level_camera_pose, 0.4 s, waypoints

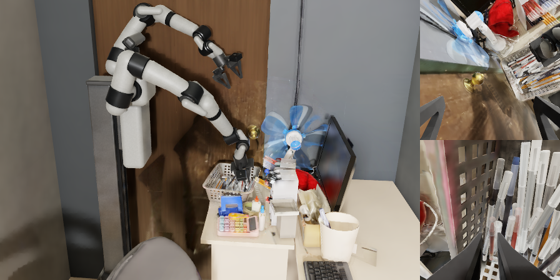R 164 839 1771, 28 95 14, -96 26 14, 15. L 108 417 1895, 56 83 -7, -60 34 -72, 89. Camera 909, 0 34 94, 100 0 0
R541710693528595514404526514015 L527604724556583493440534428089

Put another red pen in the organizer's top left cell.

R542716692528595515404526513015
